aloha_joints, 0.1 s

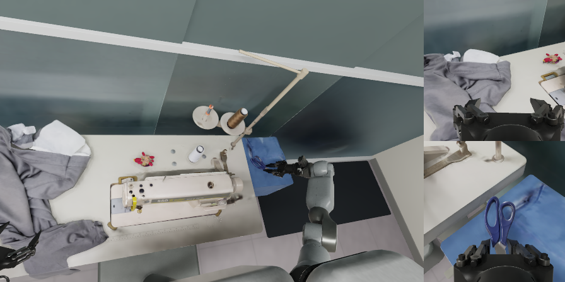R joints 147 -40 -148 32 -15 6 -80, 489 -581 6, 34 41 -84, 76 -65 -1, 32. L joints 97 -68 -89 -114 -7 29 73, 292 449 198, 75 -33 -57, -38 -92 2, 89. Camera 154 213 1092, 39 -39 -84, -17 -92 35
[1.691, -1.190, -1.552, -1.993, -0.117, 0.500, 1.268, 1.00, 2.557, -0.692, -2.583, 0.562, -0.270, 0.105, -1.396, 0.36]

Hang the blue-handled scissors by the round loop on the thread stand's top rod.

[1.691, -1.190, -1.552, -1.993, -0.117, 0.500, 1.268, 1.00, 2.544, -0.681, -2.574, 0.591, -0.265, 0.092, -1.403, 0.00]
